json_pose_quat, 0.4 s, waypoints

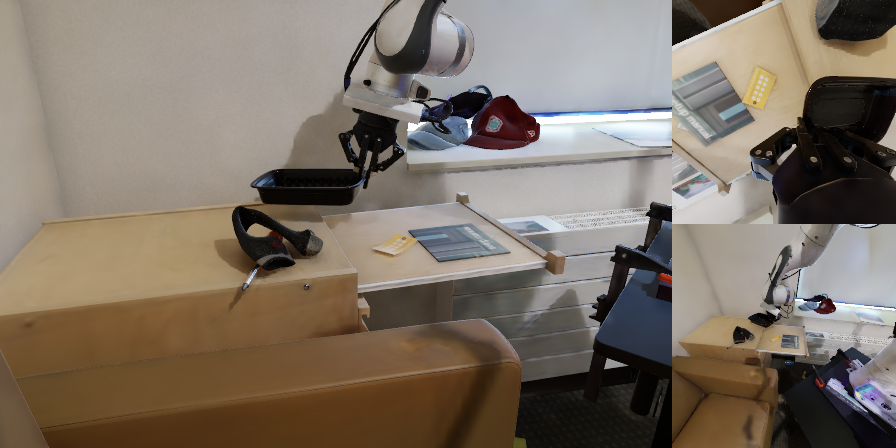R 658 124 72, 20 12 -97, 86 45 23, 12. Camera 83 883 341, 61 -71 -35, -76 -64 -1
{"arm": {"position": [0.658, 0.124, 0.072], "rotation": [0.053, 0.516, 0.849, 0.103], "gripper": 0.012}}

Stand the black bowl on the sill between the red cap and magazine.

{"arm": {"position": [0.532, -0.008, 0.117], "rotation": [0.064, 0.630, 0.769, 0.090], "gripper": 0.000}}
